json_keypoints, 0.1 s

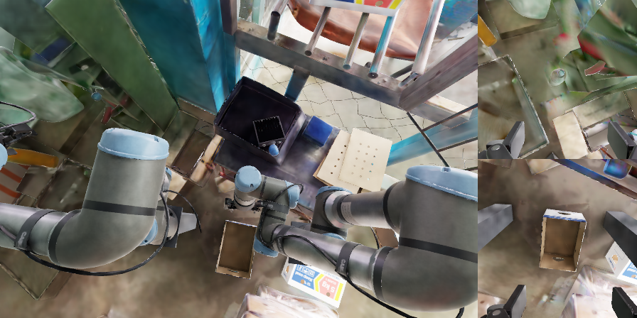R 96 -25 638, -28 -2 -96, 6 -100 0, 88. L 220 704 887, 34 9 -94, 72 -67 19, 88. Camera 80 -9 1626, 22 3 -97, 12 -99 0
{"right": {"points": [129.6, -22.9, 753.0, 92.8, 28.6, 637.7, 99.5, -78.7, 637.8]}, "left": {"points": [179.6, 693.4, 999.3, 258.6, 668.2, 897.3, 181.5, 740.2, 876.4]}}

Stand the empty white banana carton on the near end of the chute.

{"right": {"points": [116.4, 12.4, 730.9, 83.6, 61.2, 613.3, 89.3, -46.2, 616.3]}, "left": {"points": [179.7, 693.4, 999.4, 258.7, 668.2, 897.4, 181.5, 740.3, 876.6]}}
